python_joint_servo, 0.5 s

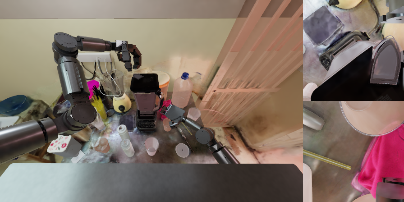R joints -99 103 -121 98 22 -24 114, 477 -149 140, 16 -18 -97, -95 -29 -10, 110, tips -60 -34 151, -94 -156 147, -71 -179 144, -6 -90 64. L joints -145 -116 -121 80 -14 -79 -137, 576 110 511, -44 -21 -87, 89 -21 -40, 56, tips -58 79 132, -67 140 126, -46 169 130, -11 105 32. Torso joints 399. Base. Head 0 49. Camera 60 1 818, 66 0 -75, 0 -100 0
right.servo_j([-1.720, 1.798, -2.106, 1.708, 0.379, -0.425, 1.995])
right.gripper.move(0.110)
right.move_thumb(-0.060, -0.034, 0.151)
right.move_index(-0.094, -0.156, 0.147)
right.move_middle(-0.071, -0.179, 0.144)
right.move_ring(-0.006, -0.090, 0.064)
left.servo_j([-2.527, -2.032, -2.108, 1.388, -0.241, -1.380, -2.393])
left.gripper.move(0.056)
left.move_thumb(-0.058, 0.079, 0.132)
left.move_index(-0.067, 0.140, 0.126)
left.move_middle(-0.046, 0.169, 0.130)
left.move_ring(-0.011, 0.105, 0.032)
torso.move(0.399)
base.move(0.000, 0.000, 0.000)
head.move(0.000, 0.850)

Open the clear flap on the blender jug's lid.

right.gripper.move(0.112)
right.move_index(-0.093, -0.156, 0.147)
right.move_middle(-0.071, -0.180, 0.144)
left.servo_j([-2.550, -1.934, -2.155, 1.263, -0.314, -1.348, -2.325])
left.gripper.move(0.057)
left.move_index(-0.066, 0.140, 0.126)
